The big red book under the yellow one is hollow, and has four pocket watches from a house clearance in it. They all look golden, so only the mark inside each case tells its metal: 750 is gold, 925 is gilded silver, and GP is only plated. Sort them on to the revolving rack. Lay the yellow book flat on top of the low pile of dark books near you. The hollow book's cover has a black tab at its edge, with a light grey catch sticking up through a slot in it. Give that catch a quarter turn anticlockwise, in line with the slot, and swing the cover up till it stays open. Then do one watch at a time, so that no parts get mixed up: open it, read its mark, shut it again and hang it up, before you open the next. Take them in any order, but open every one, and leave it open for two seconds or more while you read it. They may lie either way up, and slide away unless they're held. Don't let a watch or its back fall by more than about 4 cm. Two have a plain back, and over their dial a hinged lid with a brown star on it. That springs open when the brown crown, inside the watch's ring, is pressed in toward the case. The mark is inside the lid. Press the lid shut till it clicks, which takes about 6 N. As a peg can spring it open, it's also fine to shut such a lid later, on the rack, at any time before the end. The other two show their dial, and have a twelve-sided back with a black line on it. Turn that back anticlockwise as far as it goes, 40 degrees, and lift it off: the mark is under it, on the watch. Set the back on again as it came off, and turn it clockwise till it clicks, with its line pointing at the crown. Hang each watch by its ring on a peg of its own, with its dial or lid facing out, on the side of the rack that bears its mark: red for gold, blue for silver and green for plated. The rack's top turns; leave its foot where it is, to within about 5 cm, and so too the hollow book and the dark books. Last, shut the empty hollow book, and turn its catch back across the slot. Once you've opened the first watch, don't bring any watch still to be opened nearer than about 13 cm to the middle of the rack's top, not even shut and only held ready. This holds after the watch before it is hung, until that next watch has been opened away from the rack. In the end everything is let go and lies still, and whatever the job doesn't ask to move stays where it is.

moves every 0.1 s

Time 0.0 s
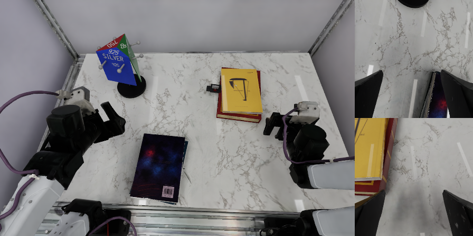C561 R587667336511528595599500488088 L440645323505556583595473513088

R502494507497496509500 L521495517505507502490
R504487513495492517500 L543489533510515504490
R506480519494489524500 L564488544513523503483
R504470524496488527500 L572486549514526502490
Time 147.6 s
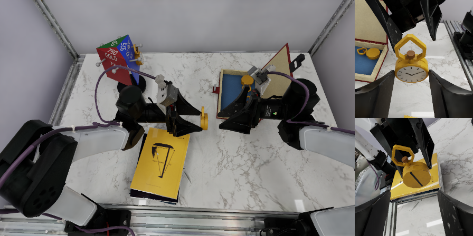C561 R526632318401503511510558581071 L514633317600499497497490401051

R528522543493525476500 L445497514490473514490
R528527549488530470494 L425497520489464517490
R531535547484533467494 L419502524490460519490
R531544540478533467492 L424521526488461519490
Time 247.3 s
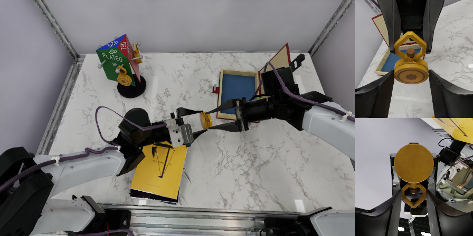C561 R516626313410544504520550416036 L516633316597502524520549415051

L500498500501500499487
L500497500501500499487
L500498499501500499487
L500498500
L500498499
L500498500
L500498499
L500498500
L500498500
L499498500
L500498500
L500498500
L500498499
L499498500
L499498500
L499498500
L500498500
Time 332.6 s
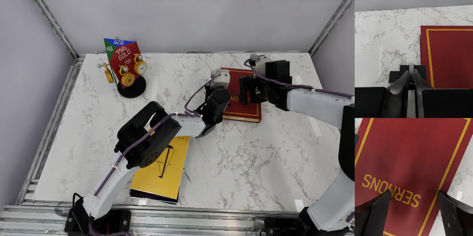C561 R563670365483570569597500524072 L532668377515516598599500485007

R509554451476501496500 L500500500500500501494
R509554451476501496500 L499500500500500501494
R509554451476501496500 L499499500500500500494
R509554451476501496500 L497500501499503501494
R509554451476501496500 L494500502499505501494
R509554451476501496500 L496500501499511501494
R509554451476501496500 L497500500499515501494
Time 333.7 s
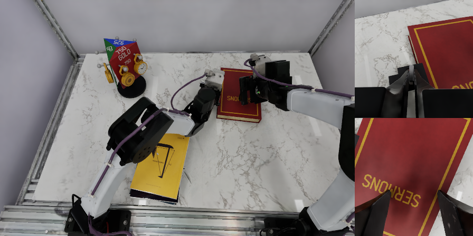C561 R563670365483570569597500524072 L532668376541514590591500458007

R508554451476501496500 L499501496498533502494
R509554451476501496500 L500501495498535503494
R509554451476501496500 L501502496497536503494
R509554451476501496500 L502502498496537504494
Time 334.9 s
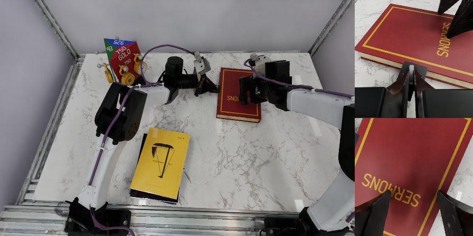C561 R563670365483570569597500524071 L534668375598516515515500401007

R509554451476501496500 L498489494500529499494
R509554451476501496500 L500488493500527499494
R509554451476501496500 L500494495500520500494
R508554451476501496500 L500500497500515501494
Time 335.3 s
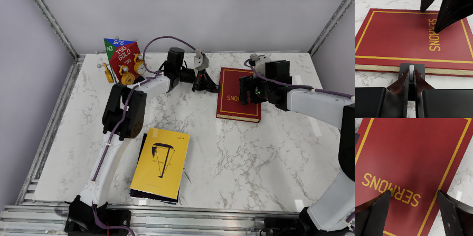C561 R563670365483570570597500524071 L534668375598515489489500401007

R508554451476501496500 L500500497500509501494
R508554451476501496500 L500500497500505501494
R509554451476501496500 L500500497
R509554451476501496500 L500500498
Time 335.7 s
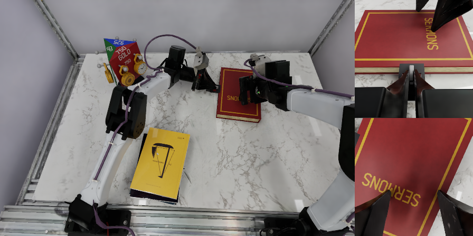C561 R563670365483570570597500524071 L534668375597515483483500401007

R509554451476501496500 L500500498
R509554451476501496500 L500500498
R509554451476501496500 L500500498
R509554451476501496500 L500500498
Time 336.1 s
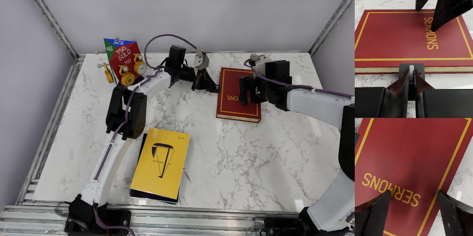C561 R563670365483570570597500524071 L534668375597516483483500402007

R508554451476501496500 L500500498
R508554451476501496500 L500500498
R509554451476501496500 L500500498
R509554451476501496500 L500500498
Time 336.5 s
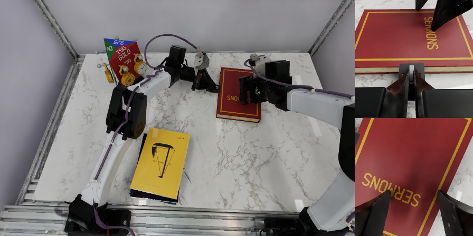C561 R563670365483570570597500524071 L534668375597516483483500402007

R509554452476501496500 L500500498
R509554451476501496500
R509554451476501496500 L500500498
R509554451476501496500
R508554451476501496500
R509554451476501496500
R509554451476501496500
R509554451476501496500
R508554451476501496500
R508554451476501496500
R509554451476501496500
R509554451476501496500
R509554451476501496500
R509554451476501496500 L500500498499501500536
R509554452476501496500 L500500498499500500536
R509554451476501496500 L500500499500500500531
R508554451476501496500 L500499503
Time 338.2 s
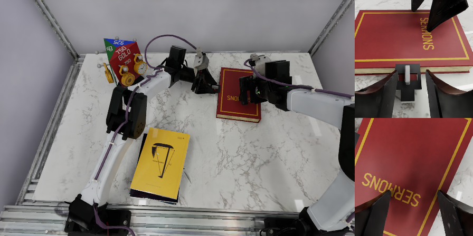C561 R563670365483570570597500524071 L534668373597515480480498402042

R508554451476501496500 L500500504
R509554451476501496500 L500500504
R509554452476501496500 L501499505502498500500
R509554452476501496500 L500499505
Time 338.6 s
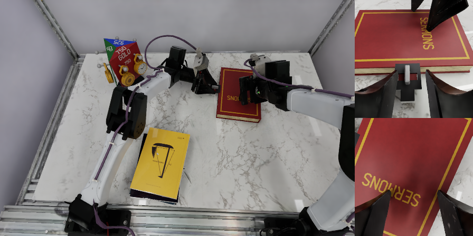C561 R563670365483570570597500524071 L534668373597515480480499402042

R509554451476501496500 L500499504
R504525478490501499500 L500498503500492501500
R498496505504500501500 L499497502498487502500
R498479505503500501500 L500489499497482502500
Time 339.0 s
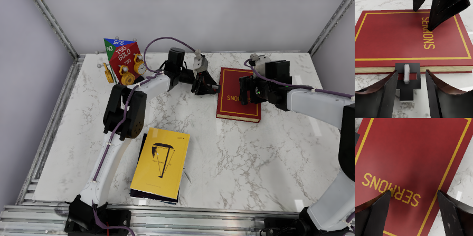C561 R563670365483570570597500524071 L533669373598515485485501401042

R498463504 L501481499496479502500
R501456497502502501500 L496465498497470503500
R504450490502503500500 L489450498498462504500
R506451465503504500500 L478441490497459507506
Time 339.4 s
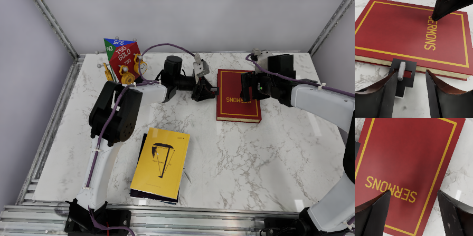C561 R563662364483570569597500524071 L530667368597523510511494401042

R508456446502505500500 L471433487499459508506
R512460433502507500506 L463433478498462511515
R514467429501507500506 L455442470495465514512
R512470440504507502508 L450455465493466515519
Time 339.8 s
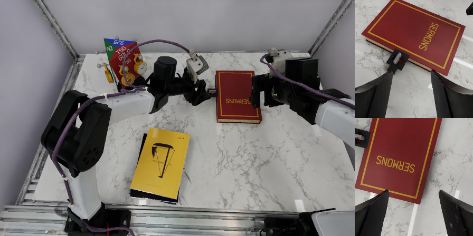C561 R567647347486566574598498519077 L520649357585534539543494410059

R510473449507506503500 L446467464492466516512
R506486466504504503500 L450477468495469514519
R503497480501503502500 L455480473497471511511
R501506492 L467487486499479508508
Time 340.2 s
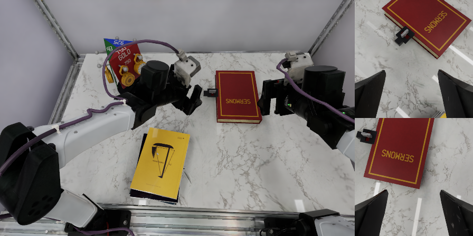C561 R568638338487559580599499516079 L507640346568545557565498424079

R500512494497502501500 L478493496500486505500
R500512495497502500500 L488497503500491503500
R500512495497502500500 L493500503499495501500
R500509496 L496497502500496500500
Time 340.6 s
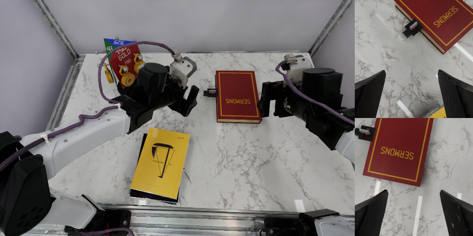C561 R568640337488561578599500515079 L503640345562548562571500430080

R500505498 L498495502
R500502499 L499495502
L500495501
L501494500
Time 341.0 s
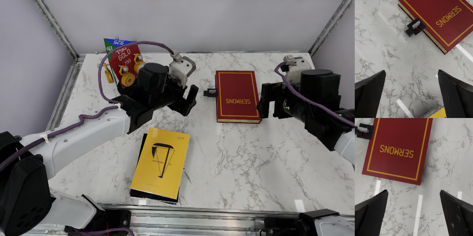C561 R568641337489562578599500514079 L503640346560548564573500431080

L501494500
L501495500
L501495500
L501496500
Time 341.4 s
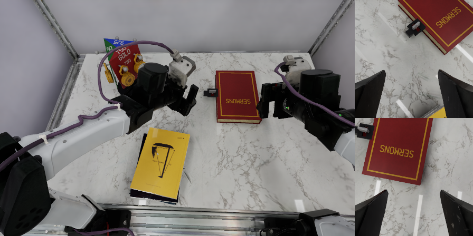C561 R568641337489562578599500514079 L503640346560548564573500432080

L501497500
L501498501
hold
hold
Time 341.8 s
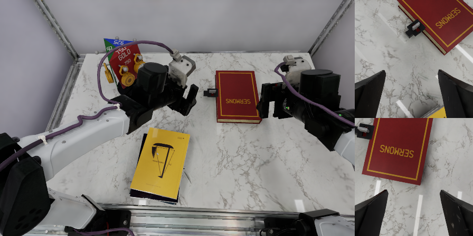C561 R568641337489562578599500514079 L503639346560548564573500432080

hold
hold
hold
hold
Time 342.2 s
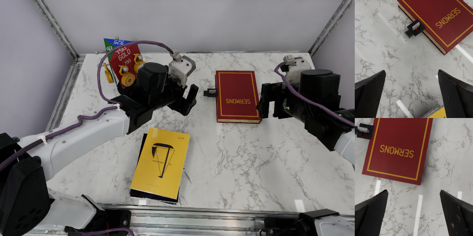C561 R568641337489562578599500514079 L503639346560548564573500432080

hold
hold
hold
hold
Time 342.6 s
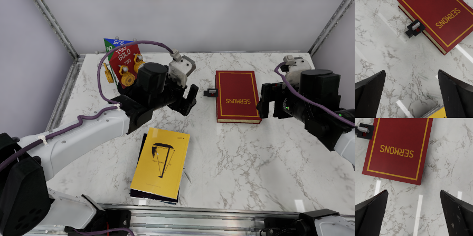C561 R568641337489562578599500514079 L503639346560548564573500432080

done
